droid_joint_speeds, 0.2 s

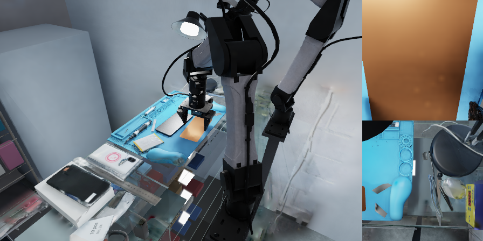R joints -13 77 98 -84 -7 -12, 273 -269 301, 47 2 -88, 1 -100 -2, 94. L joints -43 110 75 -52 -1 41, 261 -9 27, 3 -2 -100, -99 -10 -3, 83. Camera -56 586 514, 44 -69 -57, -84 -54 0

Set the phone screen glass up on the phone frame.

[0.00, 0.00, 0.00, 0.00, 0.00, 0.00, 0.00, 0.01, 0.01, 0.02, 0.00, 0.00, 0.01, 0.12]
